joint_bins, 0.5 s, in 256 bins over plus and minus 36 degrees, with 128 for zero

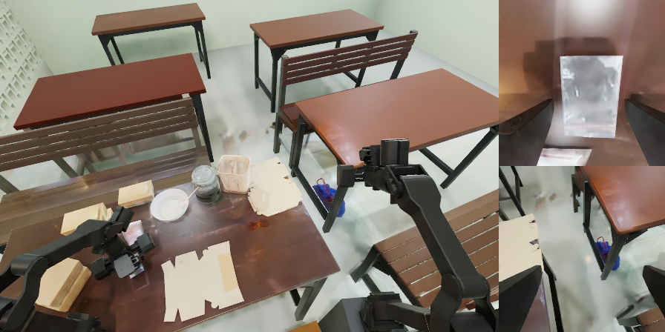R joints -1 70 74 -44 0 1, 354 -407 275, 76 -1 -65, -2 -100 -1, 86. L joints -11 87 45 -48 0 138, 227 354 16, 0 0 -100, -51 86 0, 60. Camera -111 -55 854, 67 -2 -75, -6 -100 -3

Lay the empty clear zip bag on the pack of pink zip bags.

128 128 128 128 128 128 255 128 129 127 131 127 128 168
